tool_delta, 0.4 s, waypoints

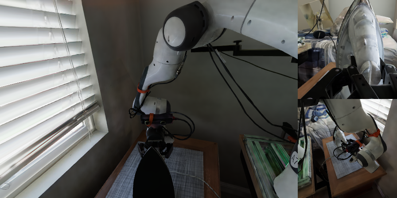R -6 380 359, -8 -8 -99, -100 0 8, 35. Camera 516, -3 39 92, 100 6 0

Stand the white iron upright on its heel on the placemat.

R499503485503515501465
